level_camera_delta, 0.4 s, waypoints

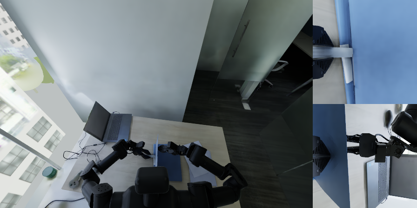R 37 1069 471, -73 63 28, 23 -17 96, 0. L -56 1232 473, 66 75 -7, -11 0 -99, 20. Camera 1254, 1 74 68, 100 -1 0

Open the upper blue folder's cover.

R481500500501500500500 L500500500500500500480
